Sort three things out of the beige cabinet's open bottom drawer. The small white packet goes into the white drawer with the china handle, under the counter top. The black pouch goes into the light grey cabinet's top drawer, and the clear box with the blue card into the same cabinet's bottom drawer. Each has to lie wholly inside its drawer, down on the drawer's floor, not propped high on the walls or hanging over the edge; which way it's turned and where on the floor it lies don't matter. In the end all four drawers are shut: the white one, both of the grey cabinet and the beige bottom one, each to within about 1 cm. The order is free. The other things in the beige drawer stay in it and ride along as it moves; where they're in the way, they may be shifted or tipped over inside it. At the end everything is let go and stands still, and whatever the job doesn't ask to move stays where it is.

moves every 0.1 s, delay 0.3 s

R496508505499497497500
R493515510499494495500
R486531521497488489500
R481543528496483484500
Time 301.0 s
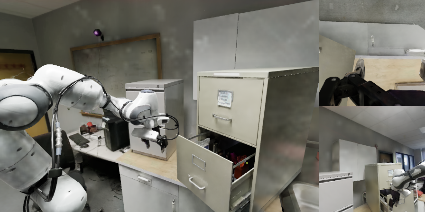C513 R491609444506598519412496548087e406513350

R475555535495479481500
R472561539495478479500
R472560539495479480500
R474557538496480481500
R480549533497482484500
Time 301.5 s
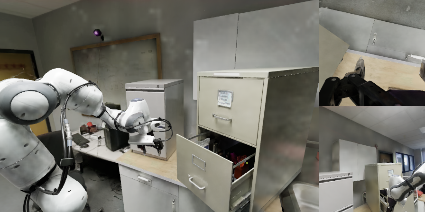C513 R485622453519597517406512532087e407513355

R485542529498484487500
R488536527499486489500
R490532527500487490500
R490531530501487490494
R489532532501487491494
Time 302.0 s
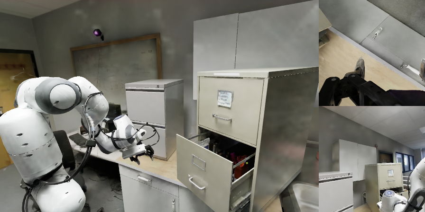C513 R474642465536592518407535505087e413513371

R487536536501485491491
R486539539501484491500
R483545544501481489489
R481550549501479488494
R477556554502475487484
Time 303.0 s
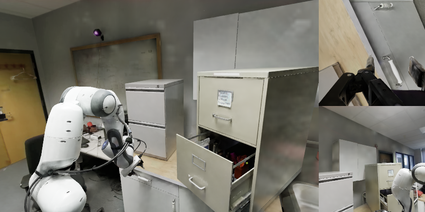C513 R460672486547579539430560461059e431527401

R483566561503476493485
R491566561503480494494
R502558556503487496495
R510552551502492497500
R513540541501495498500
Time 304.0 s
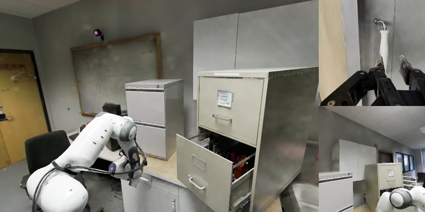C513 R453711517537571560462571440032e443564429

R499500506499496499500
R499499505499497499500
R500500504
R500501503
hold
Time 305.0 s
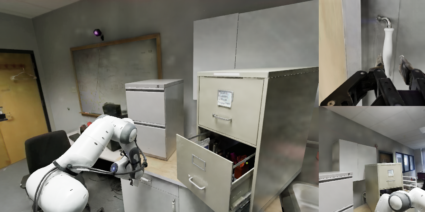C513 R454713521536571561464571439032e443568431

hold
R503504504
R506509509
R509516514
R511521518
R510522518
R508521517
R505515512
R503509508
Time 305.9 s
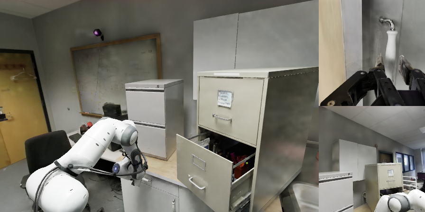C513 R457716524536571561465571439032e444572432

R501505504500500501468
R500502503500500501468
R500500501500500500470
R500500500500500500481
R500499499500500500488
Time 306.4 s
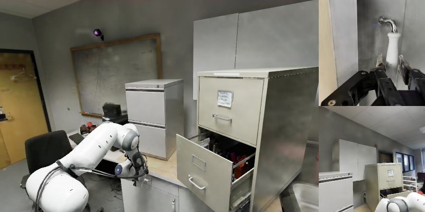C513 R458721527536571561464570439024e444578433

R500499499500500500487
R500499499500500500487
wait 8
R496499492
R492499485
R485499473
R478499460499500501490
R469499443497500502490
R461499430496500503490
R456499420495500504490
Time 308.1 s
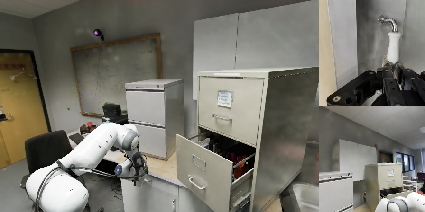C513 R458721527536571561465571439013e444577433

R452499414494500504490
R451499411493501505490
R450499410493501505490
R451499411494501505490
R451499412494501505490
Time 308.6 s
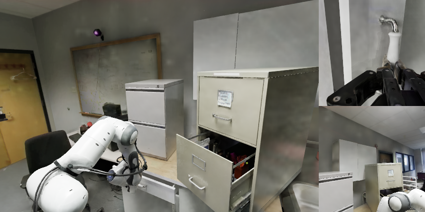C513 R448721510535573559464569437013e444569431

R455499418494500504490
R458499424495500504490
R465499437496500504490
R471499447496501504490
R479499462497501503490
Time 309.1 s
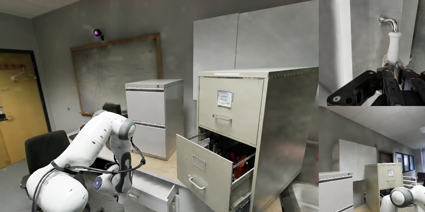C513 R434721486533577555462564433013e442561428

R486499473498501502490
R490499481
R492499485
R493499486
R493499486
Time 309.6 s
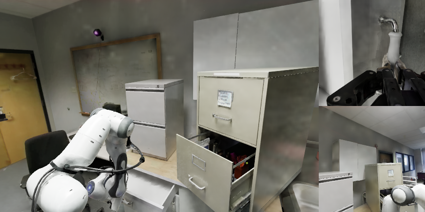C513 R427721475531579553461561431013e441559428

R493499486
R495499489
R497499493
R500499498
R502499501
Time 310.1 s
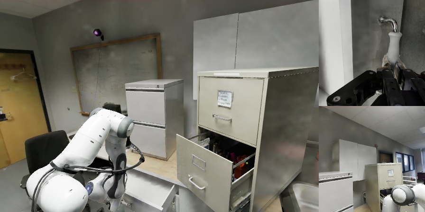C513 R426721472530580552461561431013e440558427

R503499503
R503499503
R503499503
R503499503
R503499503
R503499503
R503499503
R503499503
R501498501500500500518
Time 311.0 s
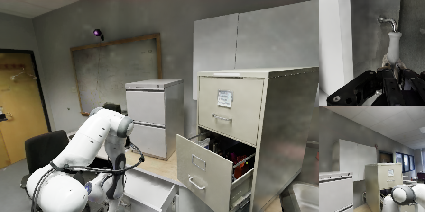C513 R425721470530580552460560431012e440558427

R499497499501500500518
R497489495500500500523
R495480492501500500514
R495460493501499499506
R497442496
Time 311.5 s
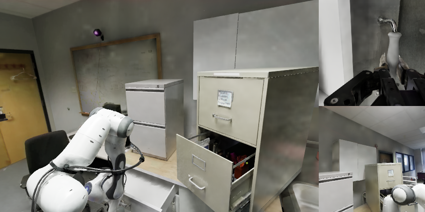C513 R425721470530580551459559431025e440557427

R499430505503499497500
R501424512505498496500
R501427528510498492500
R501432540514497489500
R500438551517498486500
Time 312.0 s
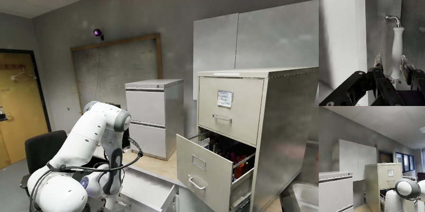C513 R423711468530580551457559432036e438548422

R498442559520498484500
R495444563521498484500
R493445567521498484500
R493446570521499485500
R494446572521499485500
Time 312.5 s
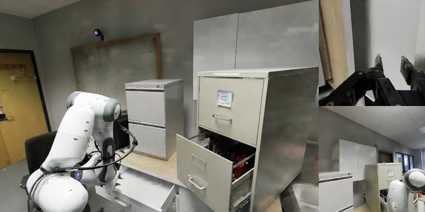C513 R425685485541564565465577446036e428534413

R493447572521499485500
R493449572521499485500
R493453571520500485495
R493457572520500485495
R492460574520500484500
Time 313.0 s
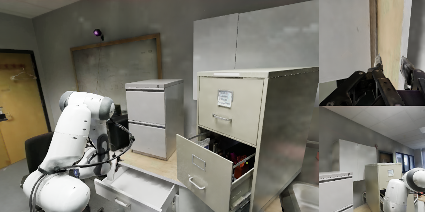C513 R425663508551535579480594471036e422533415

R491461575520500484500
R490461577520499484500
R490461577520499484500
R490460578521499483500
R490460578521499483500
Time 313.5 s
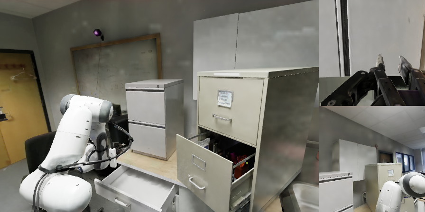C513 R425643531557503582497600498031e418539421

R491461575522499484500
R493462571522499484500e475555534
R497467562521498487500e474552529
R498471554520496488500
R496481546516495492500
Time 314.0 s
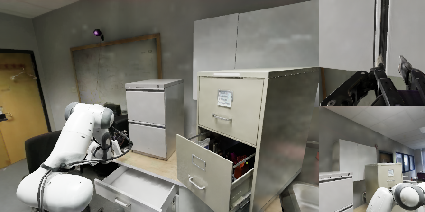C513 R426624555557472578514596524031e415550430

R497491540511495494500
R498499536507496496500e481537515
R498503535505496496500e479534513
R495504534503495497500
R493504532503496498500
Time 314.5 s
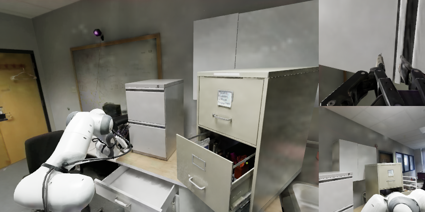C513 R430614569554455571522589540031e411561436

R492505524502497499500
R491506518501497499500e488521506
R489507513501497499500e488516505
R487506510501497499500
R486506509501497499500
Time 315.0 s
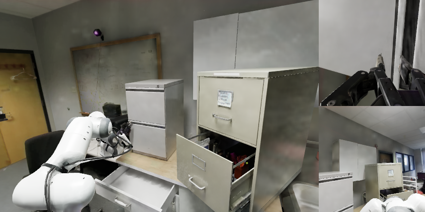C513 R434613577552451570524587543031e408568439

R487506509501497499500
R490505507
R494504505
R498502503
hold
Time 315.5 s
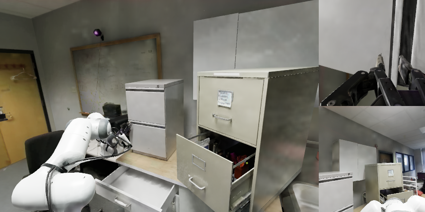C513 R432614579550451571523587544031e406570440

hold
hold
hold
hold
hold
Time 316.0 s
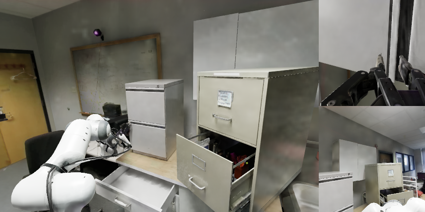C513 R431615581549450571523586545031e405572440

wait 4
R505498503
R510497508
R513496512
R514494514e498509502
R509496512e494509502
R505497512
R500499512
R498500510
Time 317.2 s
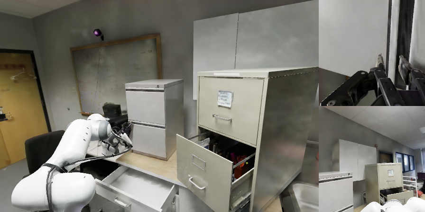C513 R435614583550451571523587544031e406573440

R500500510
R501500510
R501500510e493514503
R500501508e492513503
R499502507
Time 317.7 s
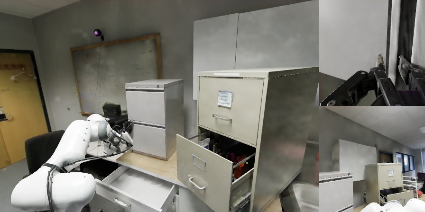C513 R437613585550451572522587544031e405574441

R500500500500500500500
hold
hold
hold
R500501503
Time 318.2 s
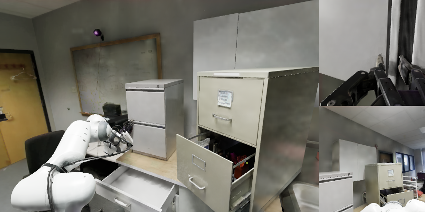C513 R437612586550451571522587544031e405575441

R500501506500500498500
R500502506
R500503506
R500504507
R501504507e494514503
R501505508500500498491e494515503
R501505508500500498491
R501504508501500499487
R501503507501500499494
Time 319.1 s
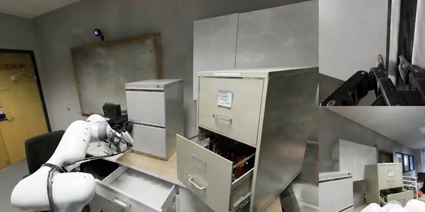C513 R437612586550451571522587544030e405575441

R501503507501500499489
R501504508500499499493
R502504509500499499484
R501502508500499499487
R501502508500499499487
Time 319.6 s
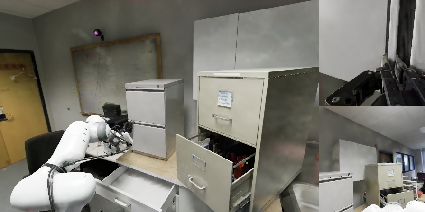C513 R437613586550451571523587544016e404576441

R501502508500499499487
R501502508
R501502508
R501502508
R501502508
R501502508
R501502508
R501502508
R501502508
R501502508
R501502508
R501502508
R499501502
R497500497
R495499490
R492498483
R485498469
R478498456
R470498440
R464498429
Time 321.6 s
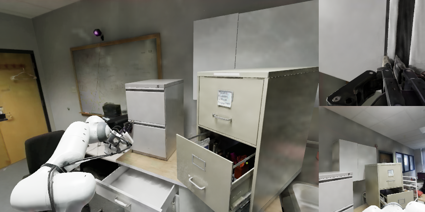C513 R437613586550450571523586544013e403576441

R460498421e471440472
R458498417e471441469
R457498415
R456498415
R457498415
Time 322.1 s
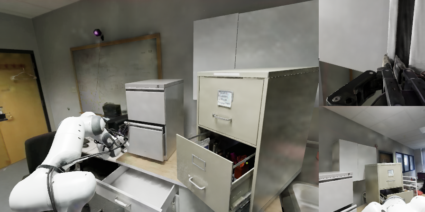C513 R429613572550449570524586545013e398565437

R457498416
R457497417
R457497418
R461498424
R464498430
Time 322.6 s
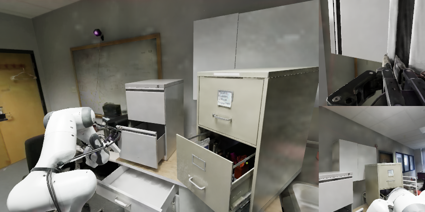C513 R417613549551449570524586545013e390552429

R470498442
R475498452
R482498466
R487498475
R490498481
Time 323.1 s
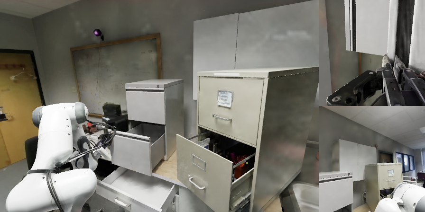C513 R407613530551449570524586545013e386545423

R491498484
R491498484
R491498484
R492498485
R494498489
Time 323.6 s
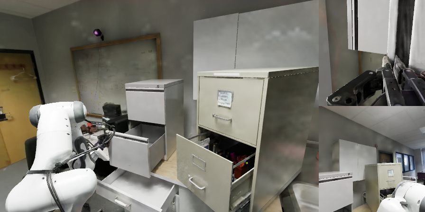C513 R405613525550450570524586545013e385543421

R496498493
R498498498
R500498501
R501498503
R501498503
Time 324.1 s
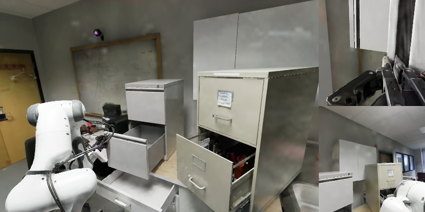C513 R402613521549450572524587544013e384541419

R501498503
R501498503
R501498503
R501498503
R501498503
R501498503
R501500503500501500514
R501502503500501500511
R500504501500501500519
R499506499500501500512
R497509494500501500518
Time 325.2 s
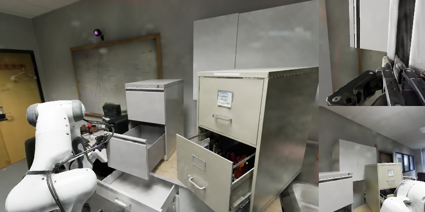C513 R402613521549450572523587544016e384541419

R495513490499501501511
R492514483499501500510
R490517478
R491510476
R492500476
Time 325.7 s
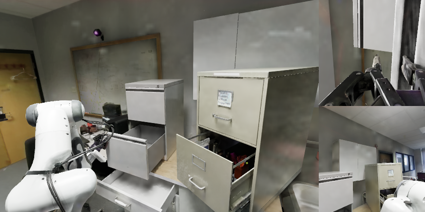C513 R400611519549449570524586546041e384541419

R497481485
R502465492
R507443499
R509428502
R509420505497500501500
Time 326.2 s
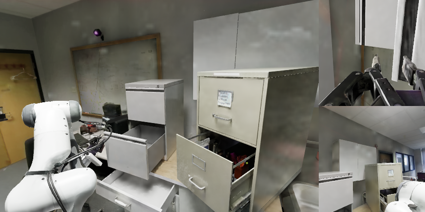C513 R395612512549449571525586545042e382540416

R509417507496498501500
R510417507496498500500
R510418507496498499500
R511420508496498499500
R511422509496497499500
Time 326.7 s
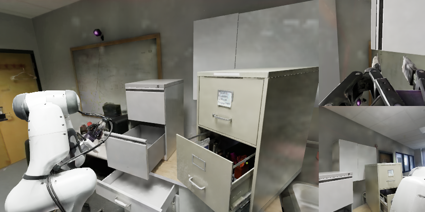C513 R396586514551448568524585547042e389526402

R514426517496497498500
R517428525496498498500
R523438540497499498500
R527447553497499498500
R532464566498499498494
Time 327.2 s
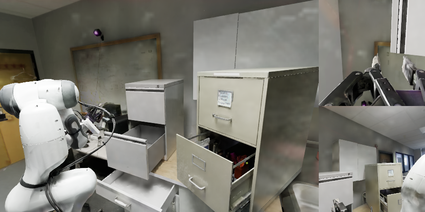C513 R399555517551449569523586546042e399516384

R535477575498499498494
R536492582498500497492
R535502588498500497500
R534507589499499497495
R533508589
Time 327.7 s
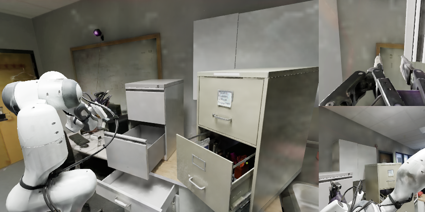C513 R411537533552450570522586545035e403516383

R530508582
R527507574
R521505561
R517504552
R515503545
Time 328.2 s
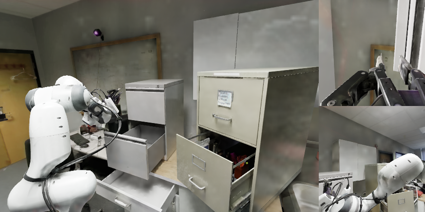C513 R424537558552451570524587544030e402523402

R514503541
R514504537
R513504535
R510505528
R507505521
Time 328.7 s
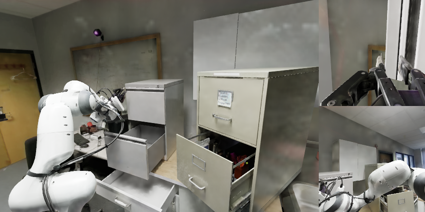C513 R430537571552450569524587544030e402531413

R504505516
R503505513
R503504512
R504504511
R504504509
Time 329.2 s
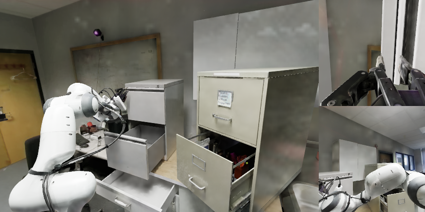C513 R432537576552450569524586545030e403535418

R503503506
R501502504
hold
hold
hold
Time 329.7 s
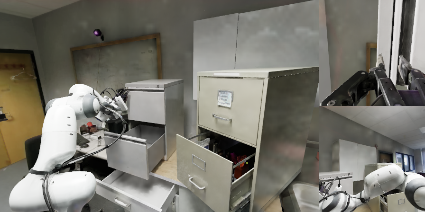C513 R433538579550450571524586544030e403536419

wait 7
R502499504
R505498510
R507497514
R510497518
R511498519
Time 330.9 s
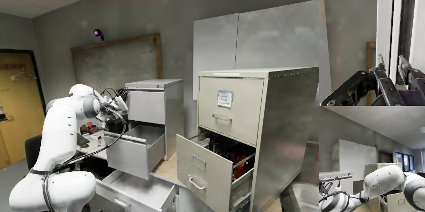C513 R433538580550450571524586545030e403537420

R510499518
R509499517
R508499516
R507499513
R507499512
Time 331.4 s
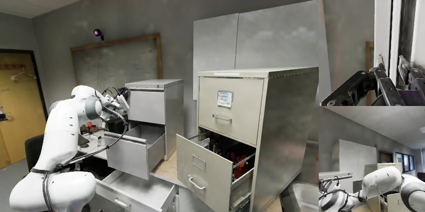C513 R435537584549450571523586545030e404540423

R507499512
R507499510
R506501508498503500500
R506502507498503500500
R506503507498503500500
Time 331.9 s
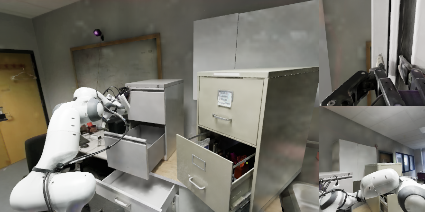C513 R436536587549449571522586546030e405543425

R506503508498503500500
R507503508498503500492
R507503509498503500492
R507503508499503500487
R506504505499503500493e501507506
R506505505498503500489
R500500500500500500491
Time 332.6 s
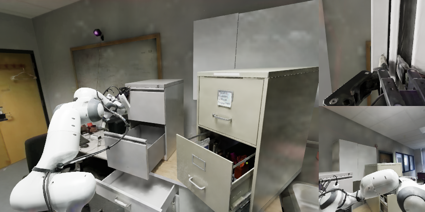C513 R436536588548449571522586546022e405544426

R500500500500500500495
R498496496
R498496496
R496495491499501500487
R493494485498502500487
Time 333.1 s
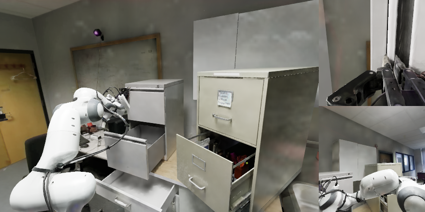C513 R436537587549449571523586546013e405543426

R487494475498502500487
R482494464
R474495448
R467495436
R462495425
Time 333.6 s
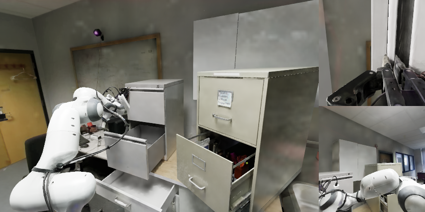C513 R435537586549450571522586546013e404542424

R459495419
R457496415
R456496414
R456496413
R456496414
